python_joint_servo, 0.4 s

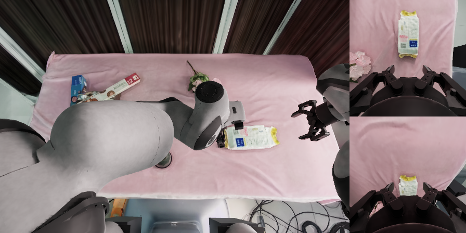R joints -8 13 -27 -129 25 126 -12, 418 -489 120, -3 32 -95, -100 -7 1, 85. L joints -22 16 -23 -130 -9 156 5, 395 -178 122, 2 -26 -97, -100 -7 0, 85. Camera 136 -18 855, 41 2 -91, 1 -100 -2
right.servo_j([-0.141, 0.221, -0.473, -2.259, 0.428, 2.196, -0.201])
right.gripper.move(0.085)
left.servo_j([-0.383, 0.283, -0.408, -2.276, -0.153, 2.731, 0.080])
left.gripper.move(0.085)

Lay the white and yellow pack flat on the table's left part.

right.servo_j([-0.113, 0.234, -0.448, -2.335, 0.398, 2.372, -0.157])
right.gripper.move(0.045)
left.servo_j([-0.462, 0.362, -0.334, -2.216, -0.022, 2.700, -0.036])
left.gripper.move(0.045)
